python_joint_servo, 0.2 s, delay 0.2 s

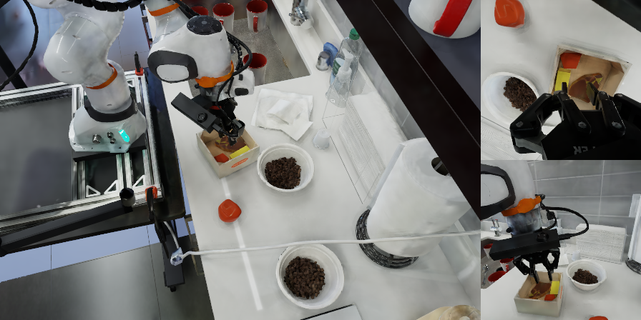R joints -27 -16 -6 -174 -17 165 -48, 289 -171 95, 8 -13 -99, -50 85 -15, 39. Camera 181 -791 942, 12 53 -84, 97 -22 0
arm.servo_j([-0.464, -0.284, -0.105, -3.029, -0.302, 2.872, -0.831])
arm.gripper.move(0.039)

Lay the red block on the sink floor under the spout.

arm.servo_j([-0.490, -0.247, -0.099, -3.013, -0.315, 2.894, -0.861])
